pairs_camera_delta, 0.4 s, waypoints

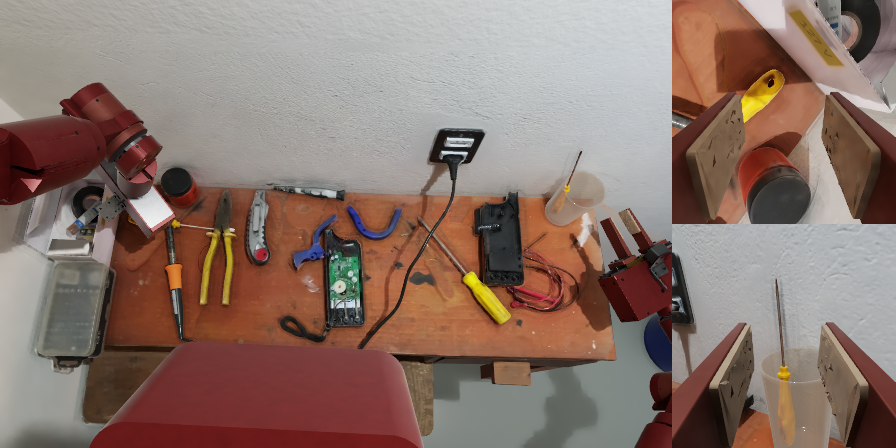R 453 -3 813, -42 -89 18, 90 -39 19, 29. L -348 -33 862, -40 17 90, -58 -81 -11, 34. Camera 912, 0 -34 -94

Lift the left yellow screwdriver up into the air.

R: position x=+1 y=+0 z=+0 rotation rx=+0.7 ry=+0.5 rz=+0.3 grip=+1 | L: position x=+9 y=+12 z=+31 rotation rx=-15.5 ry=+9.6 rz=+32.5 grip=+5
